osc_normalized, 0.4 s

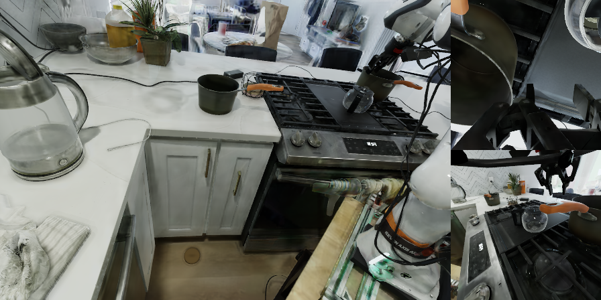R 365 -649 190, 29 -28 -91, 44 89 -14, 43. Camera 196 629 465, 46 -62 -63, -72 -68 14

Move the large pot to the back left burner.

[0.002, -0.110, 0.017, -0.011, -0.008, -0.018, -0.03]
